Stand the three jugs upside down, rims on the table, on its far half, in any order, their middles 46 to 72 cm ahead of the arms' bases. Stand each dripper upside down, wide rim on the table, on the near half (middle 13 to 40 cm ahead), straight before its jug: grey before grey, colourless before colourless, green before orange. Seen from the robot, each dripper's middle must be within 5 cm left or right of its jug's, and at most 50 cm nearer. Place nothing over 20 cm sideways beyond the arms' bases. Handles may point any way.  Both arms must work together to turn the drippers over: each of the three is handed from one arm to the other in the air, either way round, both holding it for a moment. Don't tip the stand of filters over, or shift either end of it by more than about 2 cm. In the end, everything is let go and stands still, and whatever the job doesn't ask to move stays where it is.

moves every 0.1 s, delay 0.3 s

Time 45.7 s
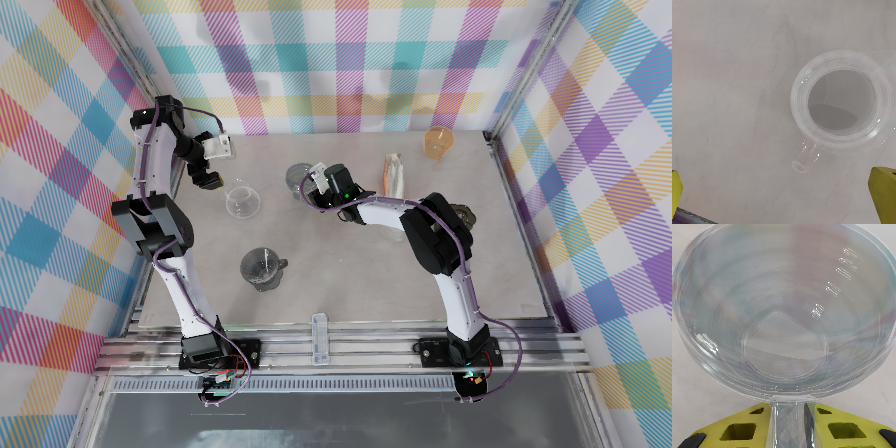C560 R480699395443558558573504568015 L414674398525592528525522406093

R512519516503509497490 L511530474481502492500
R512517512501508496490 L511529475482502492500
R512515507499507496490 L511528475482502492500
R511515504498506496490 L511528476482502492500
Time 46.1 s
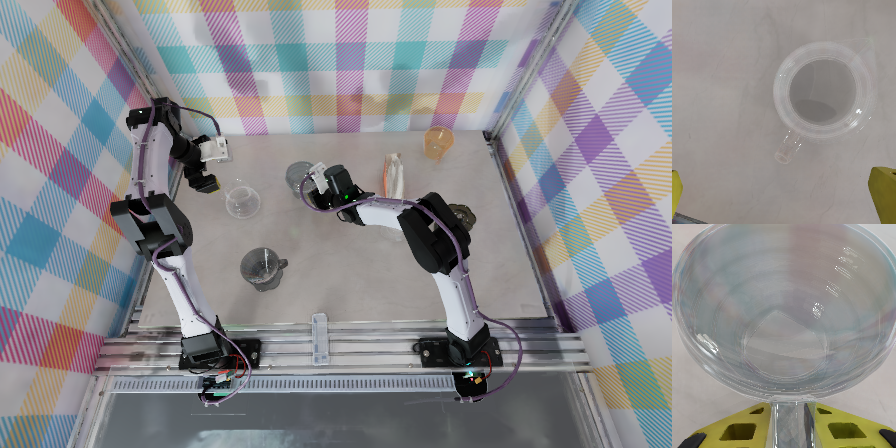C560 R480700397443554562575502566015 L414675395526593524524517405093

R510515503497505496490 L509525477484501493500
R509515501497504496490 L507516479487501495500
R508514500497503496490 L505506482491500497500
R507514499496503497490 L504503486494500498500
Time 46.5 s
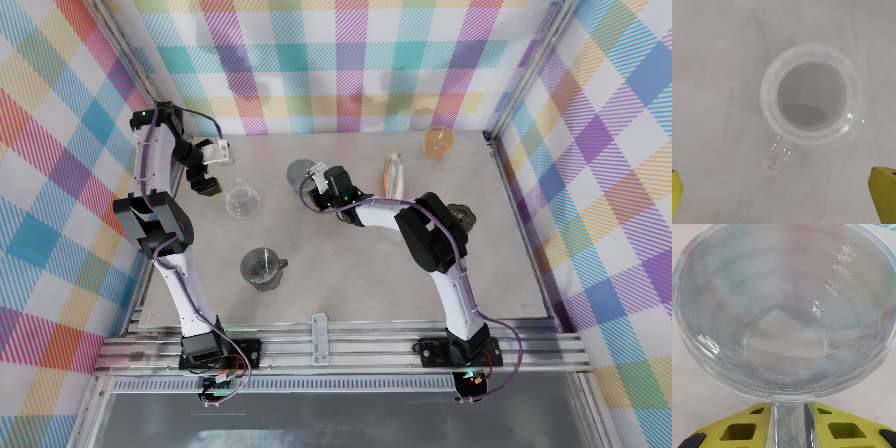C560 R480701399445553565576500565015 L415680394530594516523509403093

R506513498496502497490 L502503491496500499500
R505512498496501497490 L500501495
R505512497496501497490 L499498499
R505512497496501497490 L499497501
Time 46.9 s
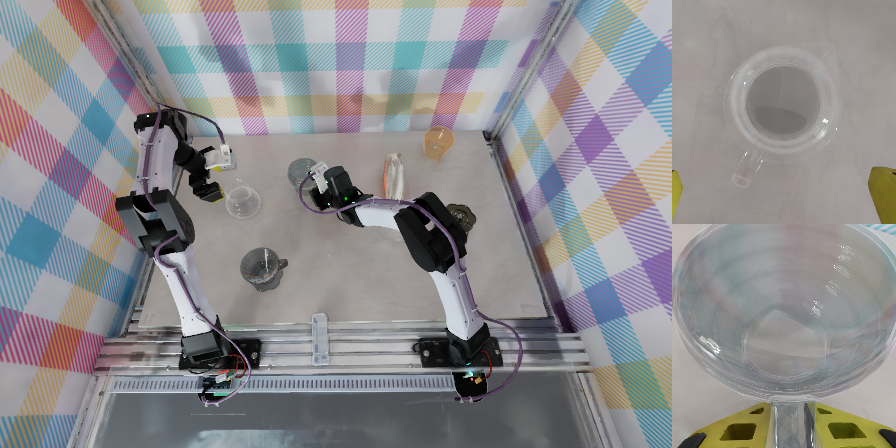C560 R481701400447553566578499563015 L416682390533594510523502403093

R505511497496501497490 L499497501
R504512497496501497490 L499497501
R505512497496501497490 L499497501
R504511497496501498490 L499497501
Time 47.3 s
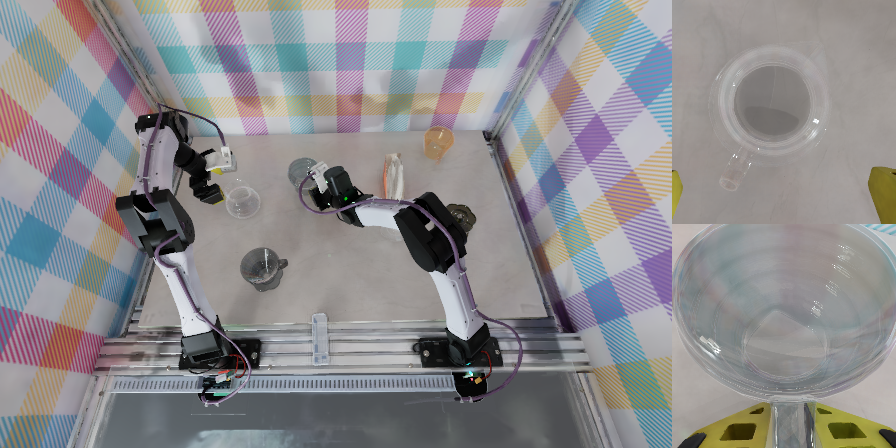C560 R481701400447553567578499563015 L417682389534594508523500403093

R504511497496500498490 L499498501
R504511497496500498490 L499498501
R504511496496500498490 L499498501
R504511497496500498490 L499498501
R504512497496500498490 L499498501
R504511497496500498490 L499498501
R504511496496500498490 L499498501
R504512496496500498532 L499504504
R504512496496500497532 L499510506502499501500
R507512492496500497524 L500523508
R503489495501499502500 L501532509503498501500
R508466488504499504500 L507529510504498501500
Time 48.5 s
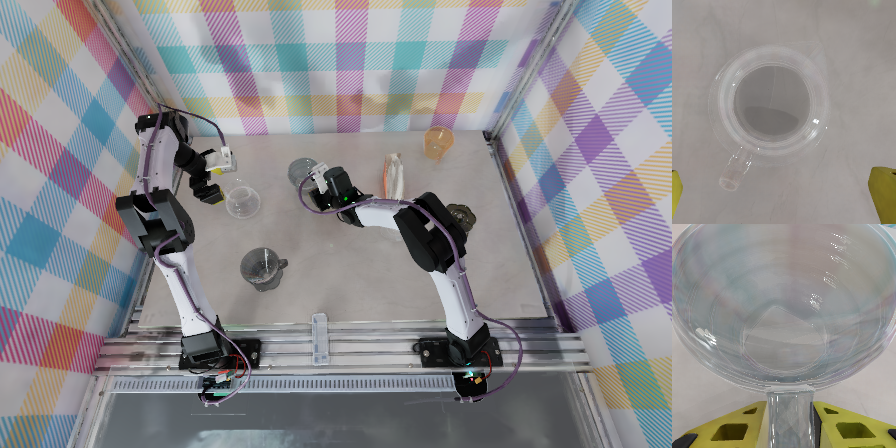C560 R482705399450557565579499562033 L417683389534594508523500403093

R516457478503498503500 L512523512505498501500
R516436478505498504500 L520507517506498502500
R509415486508498506500 L528495520507498502500
R499406498511498509500 L526491517505498501500
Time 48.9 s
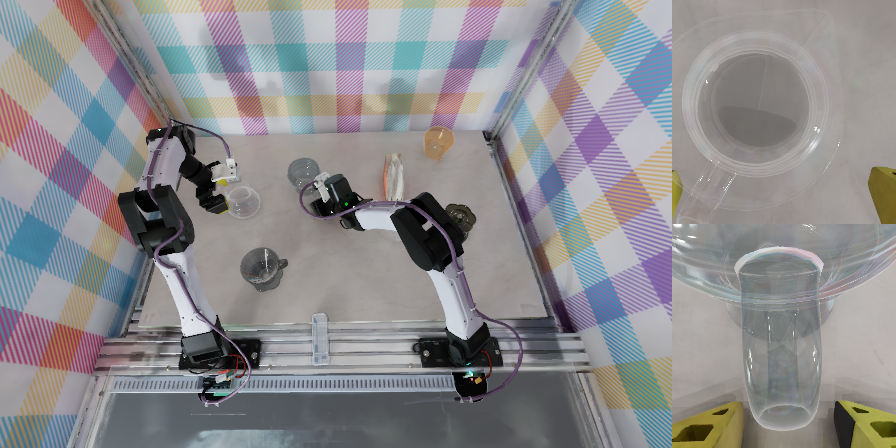C560 R487712393454565560579499561045 L417696387534594504524496403093

R494404505513498510500 L518491511504498501500
R492423507512498510500 L507492509503497501500
R491438509512498509500 L502492508504497501500
R489442510513498510500 L501492508504497501490
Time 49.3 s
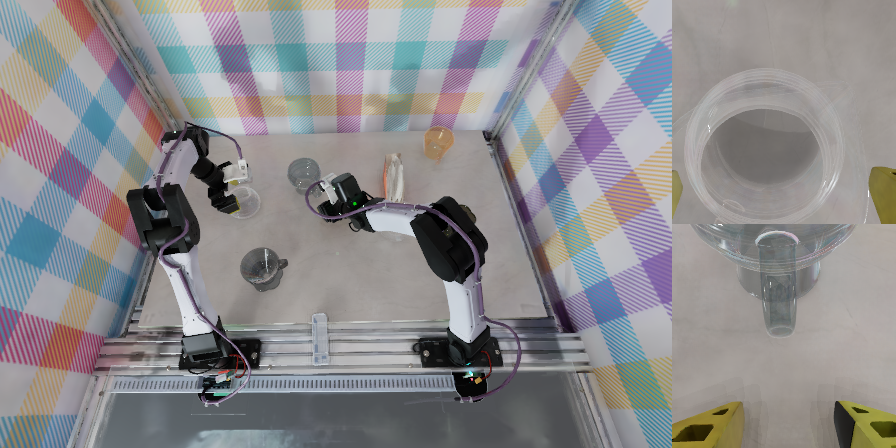C560 R492701387455567559579499561045 L425697390534594505522497402093

R488440512514498511500 L501492508504498501490
R487440512514498511500 L501493507503498501494
R487439512514498511500 L501493506503498501500
R488442512514498511500 L501493506503498501500
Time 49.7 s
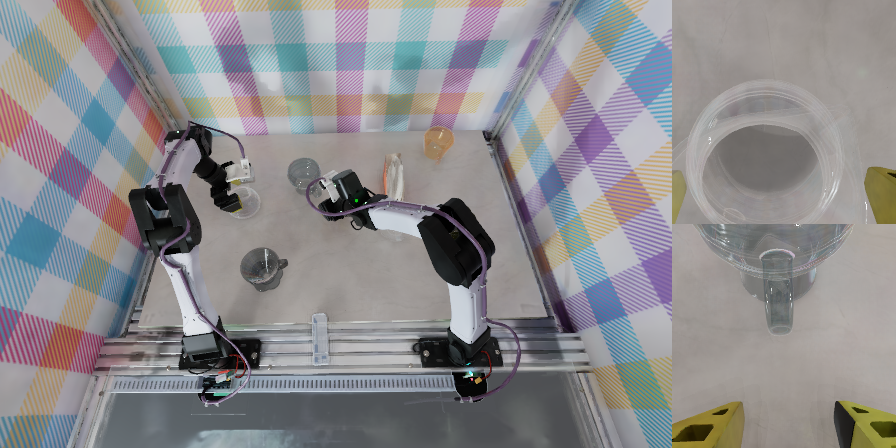C560 R493700386456569557579499561045 L425696390534594506522498403086

R488448511512498510500 L500494506503498501500
R490462510510498508500 L500496504
R493480507506499505500 L499499503
R496495502503499502500 L499500501500500501487
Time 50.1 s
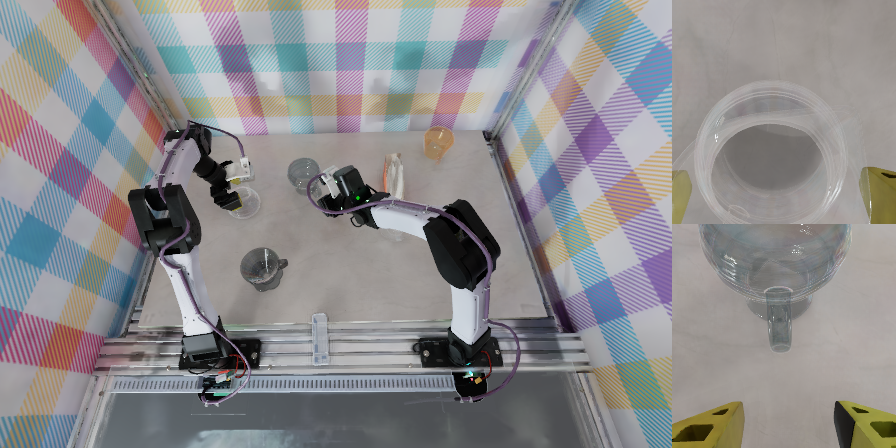C560 R492691388453563562579499561045 L425695391534594508525500403083

R498503499 L500500501500501501487
R499504499 L499500501500501501493
R500506498
R500507497
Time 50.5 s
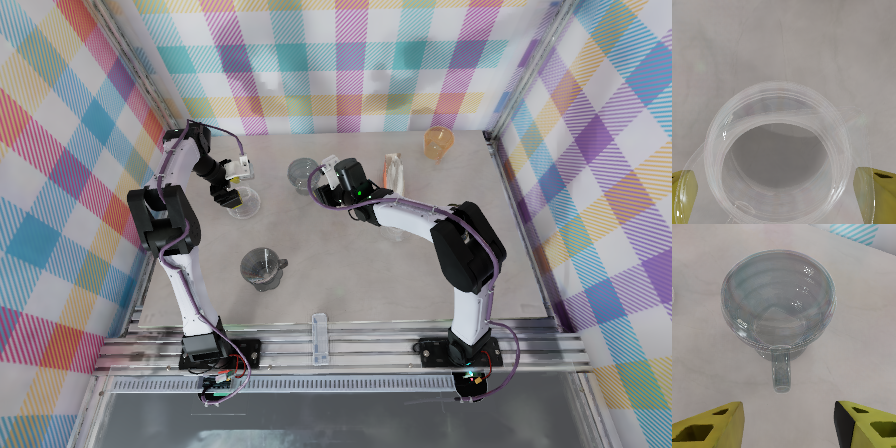C560 R490684390450557566579500561045 L425695392533594510526501403076

R500507497
R501507498 L502501499499501499460
R501507498 L502502498
R501507498 L502503498
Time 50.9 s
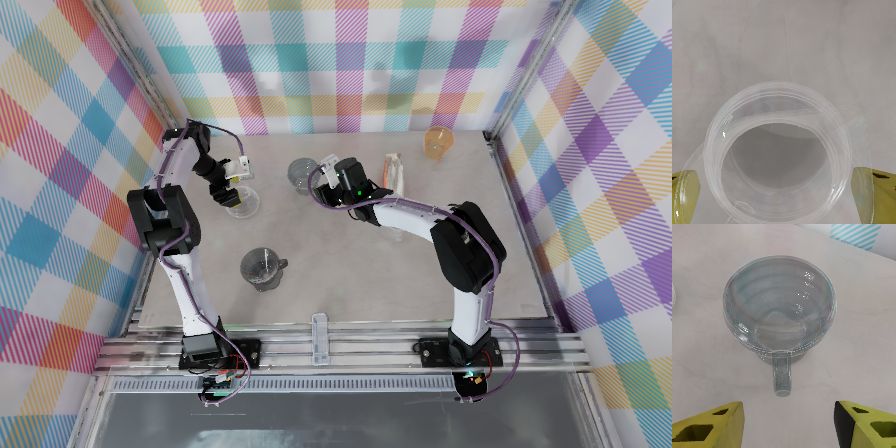C560 R490684390449556566579499561045 L424694392532594510526502403075

R501507498 L502503498
R501507498 L502503497
R501506498 L502503497
R501505499 L502504497
R500504499 L502504498
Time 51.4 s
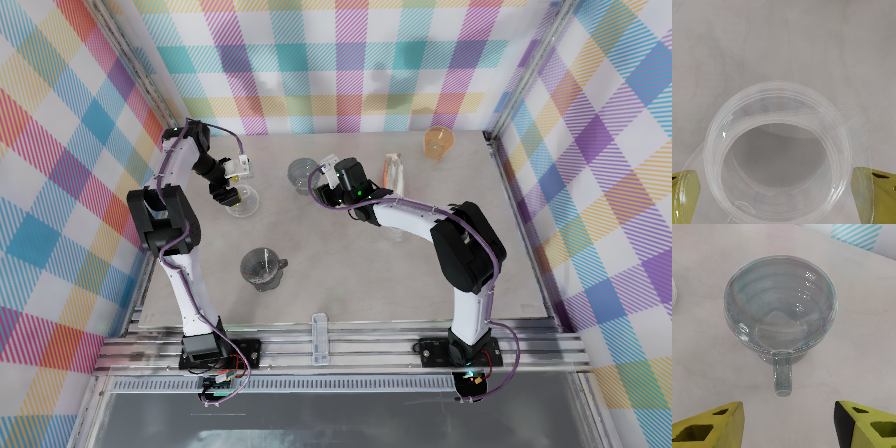C560 R490684390449556566579499562045 L424694393532594511526503403075

R500503499 L502504499
R500503499 L502504499
R501503500 L501503500
R500503500
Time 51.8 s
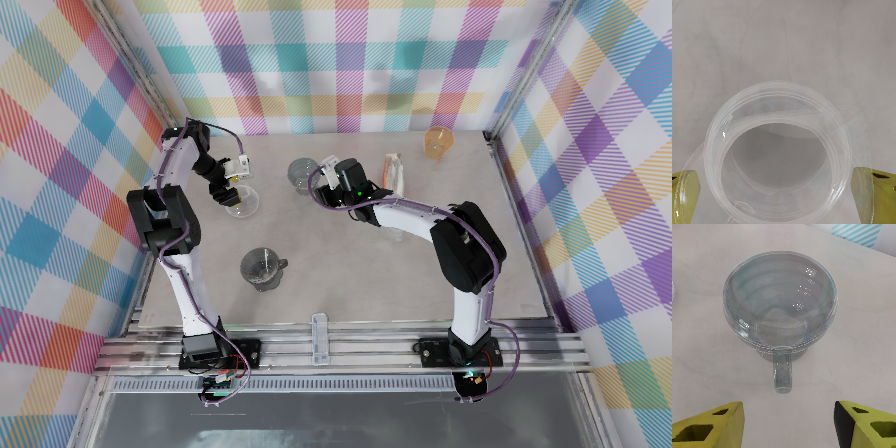C560 R490684390449556565579499562045 L425694392532594510525501403075

R500503500
R500503500
R500502500
R500502500
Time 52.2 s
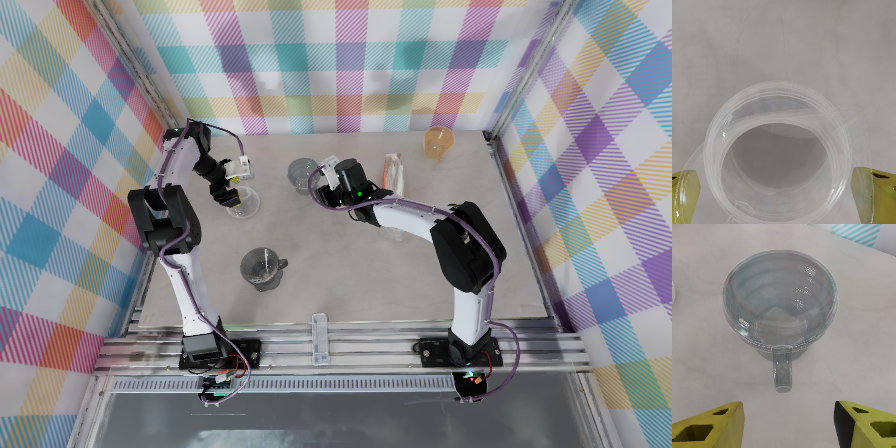C560 R490685390449556565579499562045 L425695392532594509525501403075

R500502500
R501502500
R501502500
R500502500
hold
hold
R500502500
R500502500
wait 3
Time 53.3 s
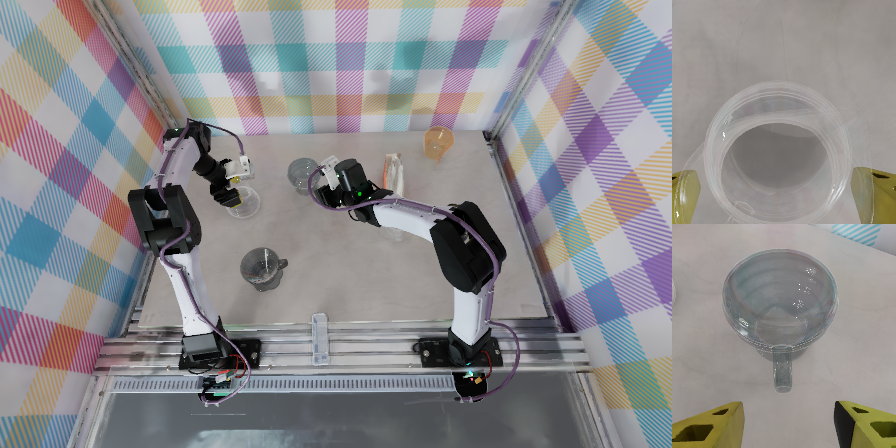C560 R490685390450556565579499562045 L425695392533594509525501403075

hold
R500493501 L500492497
R500486501499500499500 L500485495
R501479499499501500500 L501467489499500500490
R500471499499502502500 L501452483499500500490
R499468497501505507500 L505441481500497498490
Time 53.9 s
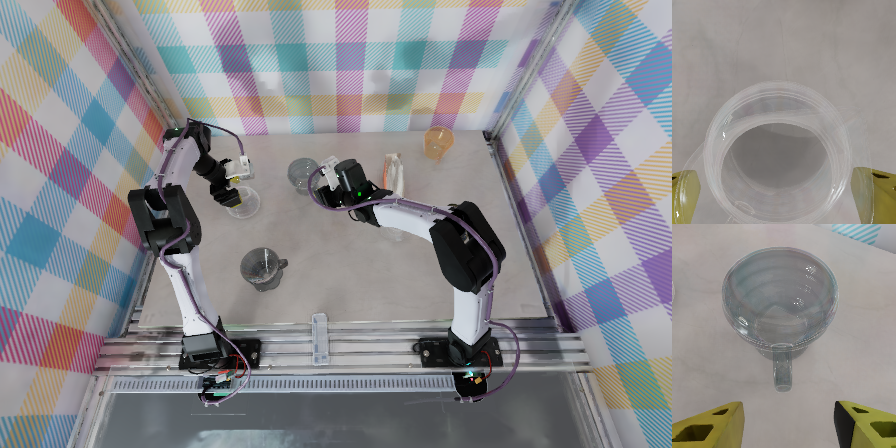C560 R490686389450558565579499562045 L425694392533594509525500403075

R498466495502509512500 L509437479500495496490
R496461491501513519529 L519448488500488492490
R495457486501516525529 L526458498500480489490
R494453484502517530515 L537461506498470483490
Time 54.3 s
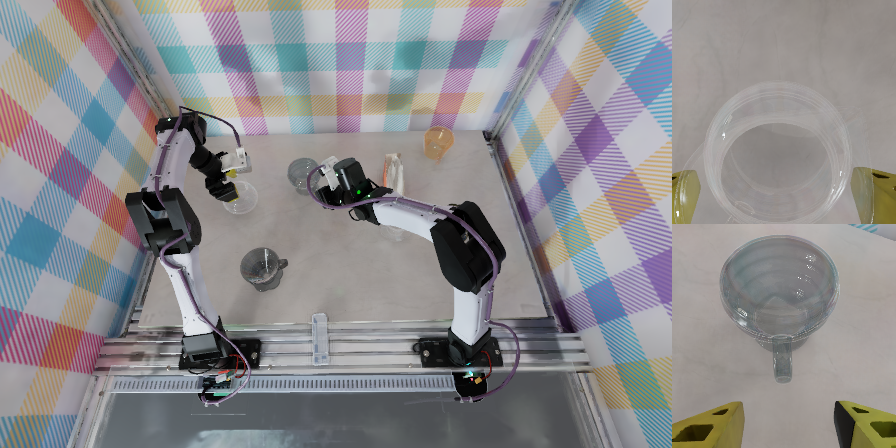C560 R491686389451560563580502560045 L426683390534594508525499403075

R495451484502518533500 L546458512496464479490
R497450485502519535500 L551452516493460475490
R498448485501519536500 L552446518492458473490
R499448485501518537500 L552446516488458471490
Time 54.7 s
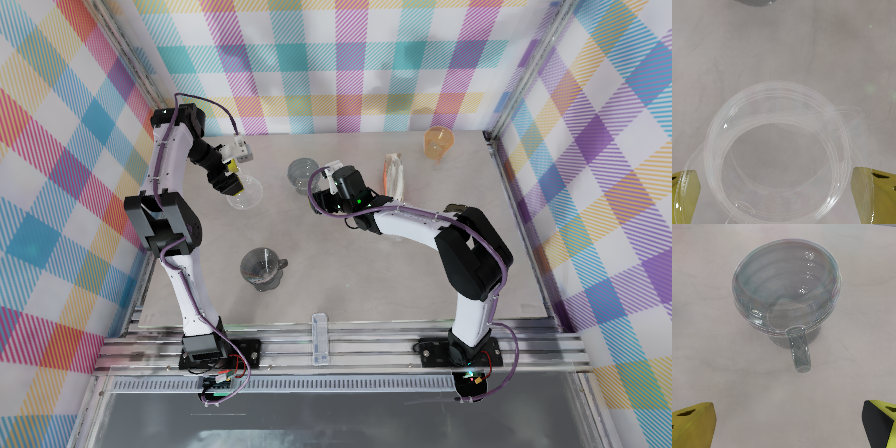C560 R490683382450555567586519548073 L434676390543590510544489411075

R501448484500518538500 L552452513483460469490
R503449483500517539500 L552455510480462469490
R505450482499516540500 L553456509479464468490
R507451481499515541500 L553459508477467468490
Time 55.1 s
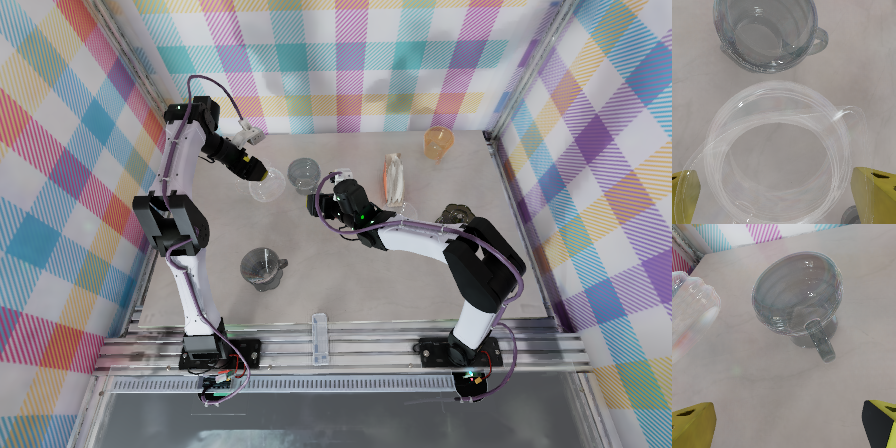C560 R489678376448544573584544533073 L449669393557581514569462438075

R508451481498515542500 L552462505475470467490
R509451480498514543500 L551466502473474468490
R511452480497513544500 L550470498472476468490
R513453479497512544500 L548472493469480469490
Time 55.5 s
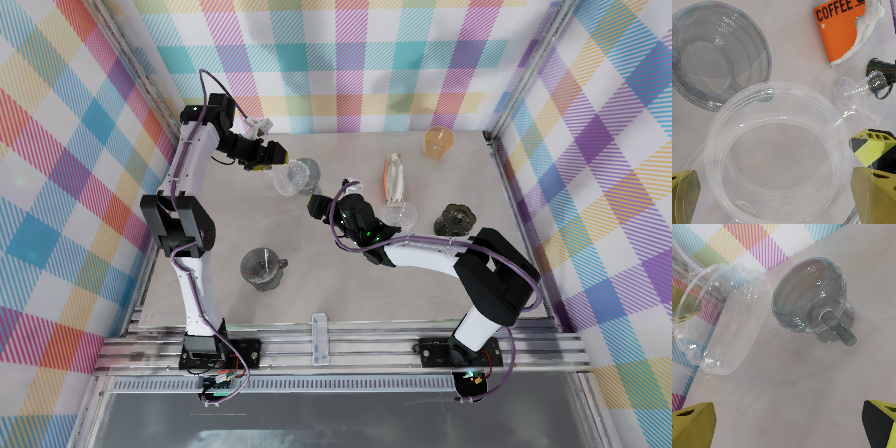C560 R490674370447535577573566520073 L462665394570570514571435472075

R515454479496511544500 L547471488468482469490
R517455478496510545500 L543468486469486472490
R519457477495509546500 L539467483470489474490
R520459478495508545500 L530462488478492479490
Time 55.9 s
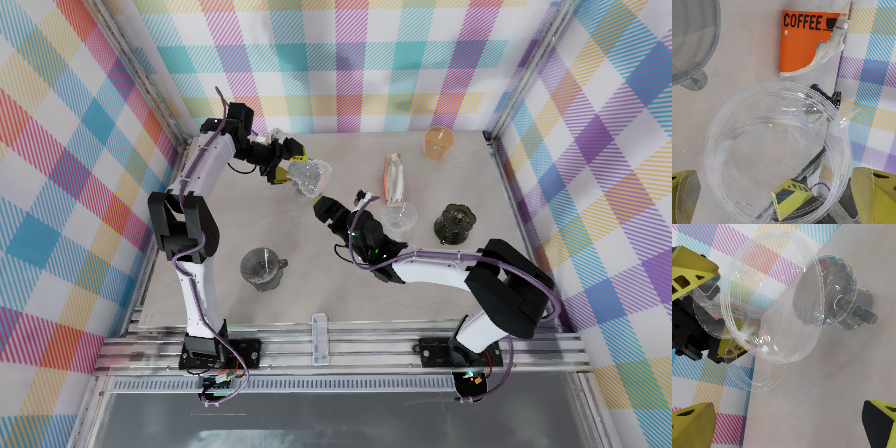C560 R493669362446522581545589506073 L478667391583554509552417521075

R520461478495506544500 L521460491484494483490
R515456485497504540500 L512460496494496487490
R510452490498503536500 L506464496500497491490
R500457503500501527500 L504468496504499493490
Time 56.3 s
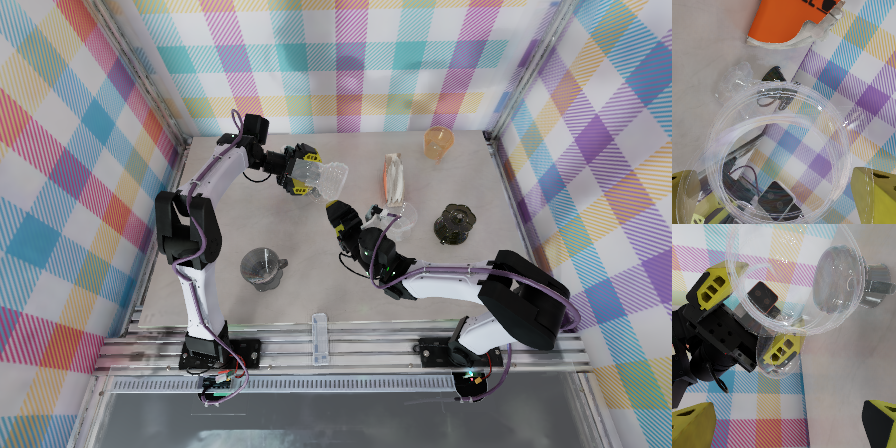C560 R497666356446512584517599497073 L487667387590543503536422551075

R493466511501500518500 L503472496506500494490
R484471526502500512500 L503473496507501494490
R476473538503500509500 L503474496508501494490
R477475540503500508500 L503475496508501495490
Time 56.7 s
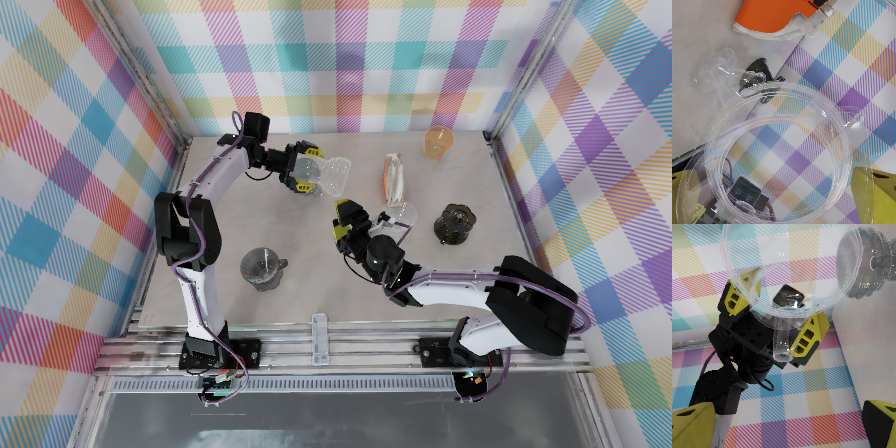C560 R498660354447502585491599492073 L488665387592540504530425559075

R480476535504499508500 L503481498507501496490
R487480522503499507500 L502490501505501498490
R493486512502499505500 L502500502
R497485505502499505500 L500505502
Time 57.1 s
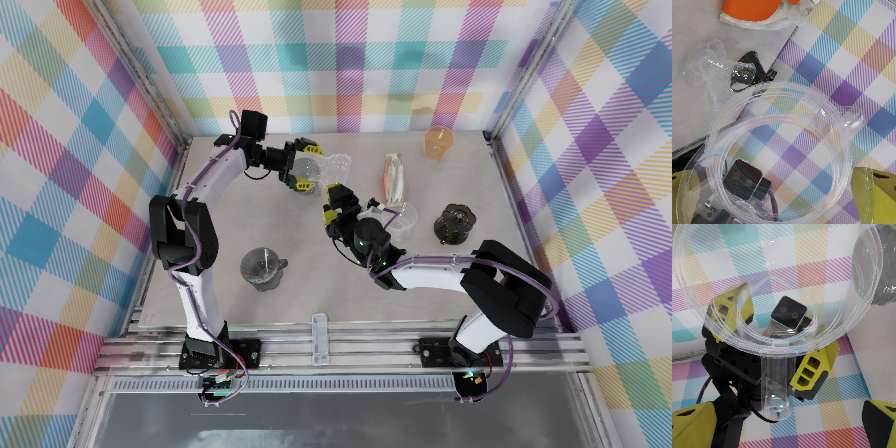C560 R492658366449501586487599492073 L489658386593535505527421556075

R498484503503499505500 L500506502
R498483503503499505460 L500506502
R498483503503499505460 L500506502
R499482503503500505460 L500505502
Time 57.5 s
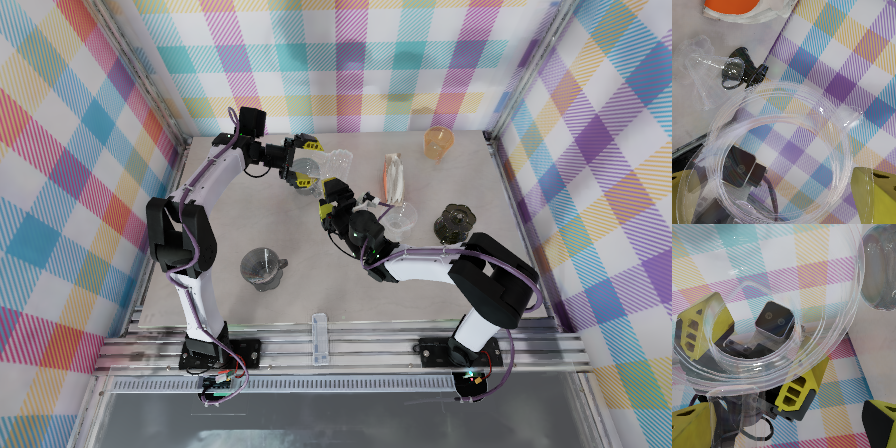C560 R490659369448501586487599491073 L489656386594534506526420554075

R498491501501499503465 L500503501
R498494500500499501474 L500503501
R498499500499499501486
R497498499499499501486
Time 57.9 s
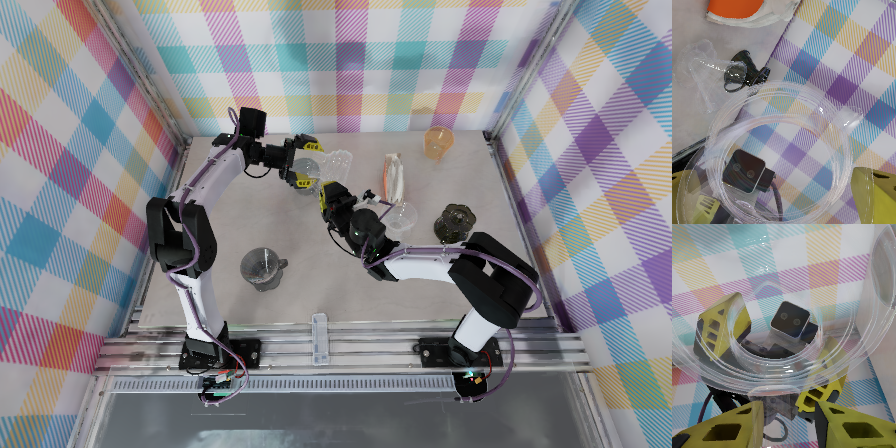C560 R491655370449496586483598495015 L489657386593536507527420553075

R498499499499499501486
R498498499
R499498500
R499497500
R499496500 L501498499
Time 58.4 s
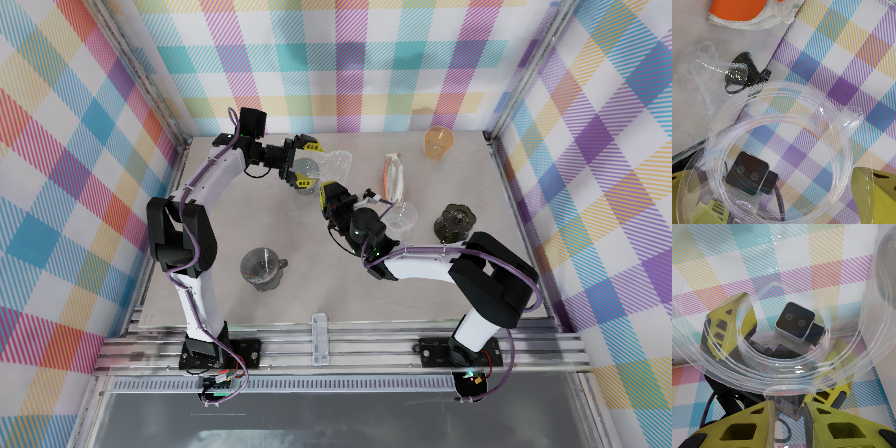C560 R491655370449497586484598494015 L489658387593535506527420554075

R499496499 L501497499
R499496499 L501497499
R499496499 L501497499
R499496499 L501498499
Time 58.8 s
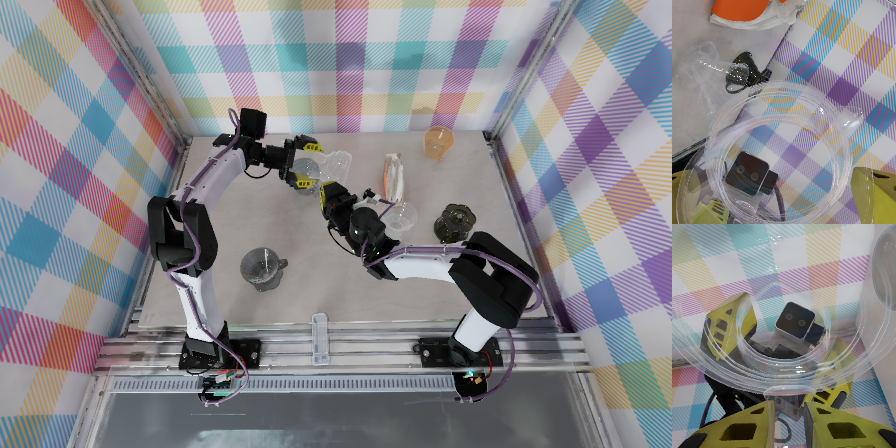C560 R491656370449497586484598493015 L489658387593535506527420554075

R499496499 L501498499
R500496500 L501498499
R500496500 L501497499
R499496499 L501498499
R499496499 L501498499
R500497499 L501498499
R500497499 L501498499
R500497499 L501498499
R500497499 L501499499
R500497499 L501497499500500499519
R500497499 L500496499500501499519
R500498499 L493493498500501499517
R502496501 L483498502500498503500
R502498501502502497490 L468499503501497505500
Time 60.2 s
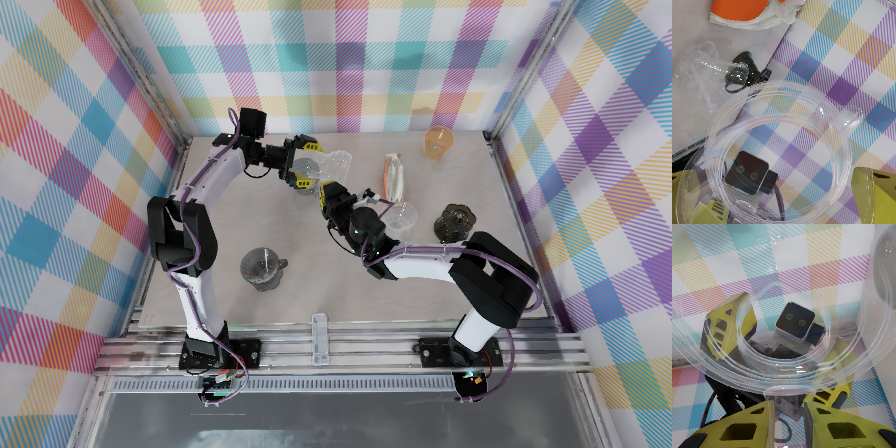C560 R490656370448498586483598492015 L489657386594534505526420554084

R502500502501502496490 L457500504501496506500
R503505508501504491490 L446515503502494511500
R504512513500506485490 L441532501503492517500
R504520525499508474490 L441549490509494526465
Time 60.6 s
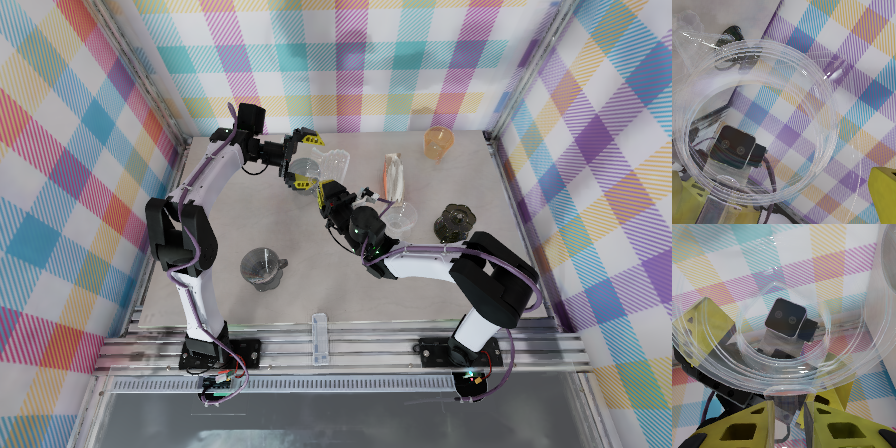C560 R489653370447495585479597493015 L488651383596529500525419553093

R503521535500510466490 L443558479515498534465
R506521545500510457490 L439565461519504542482
R510527550499510449490 L431564449522509546500
R517530549497509444490 L424564438522516548500
